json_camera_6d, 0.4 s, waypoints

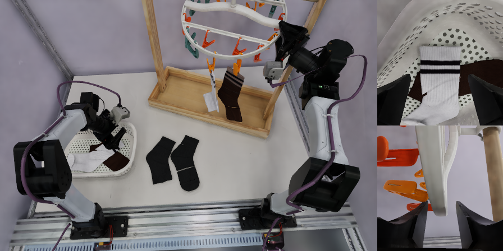R 271 -282 674, -67 -67 32, -8 -36 -93, 42. L -325 56 942, 29 28 92, 67 63 -40, 85. Camera 888, -2 -52 -85
{"right": {"position": [0.271, -0.282, 0.674], "rotation": [-0.733, 0.654, -0.185, -0.083, -0.356, -0.931], "gripper": 0.042}, "left": {"position": [-0.325, 0.056, 0.942], "rotation": [0.685, -0.728, 0.009, 0.670, 0.625, -0.400], "gripper": 0.085}}

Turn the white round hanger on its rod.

{"right": {"position": [0.272, -0.282, 0.676], "rotation": [-0.737, 0.649, -0.190, -0.081, -0.363, -0.928], "gripper": 0.039}, "left": {"position": [-0.325, 0.056, 0.942], "rotation": [0.685, -0.728, 0.009, 0.670, 0.626, -0.400], "gripper": 0.086}}
